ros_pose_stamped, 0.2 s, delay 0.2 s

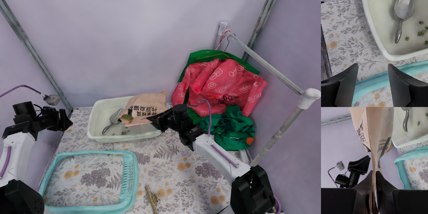R 409 -20 286, 69 63 -34, -31 -17 -94, 5. L 438 397 256, 80 -22 -56, -25 -97 1, 48. Camera -54 -48 873, 67 -3 -74, -5 -100 -1
right_pose: {position: {x: 0.4092, y: -0.0196, z: 0.2865}, orientation: {x: -0.735, y: 0.362, z: -0.208, w: 0.534}}
right_gripper: {position: 0.0048}
left_pose: {position: {x: 0.4382, y: 0.3968, z: 0.2559}, orientation: {x: 0.876, y: -0.110, z: 0.464, w: 0.067}}
left_gripper: {position: 0.0482}

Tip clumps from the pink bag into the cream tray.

right_pose: {position: {x: 0.3359, y: -0.0419, z: 0.2838}, orientation: {x: -0.707, y: 0.402, z: -0.161, w: 0.559}}
right_gripper: {position: 0.0000}
left_pose: {position: {x: 0.4381, y: 0.3966, z: 0.2557}, orientation: {x: 0.877, y: -0.109, z: 0.464, w: 0.068}}
left_gripper: {position: 0.0491}
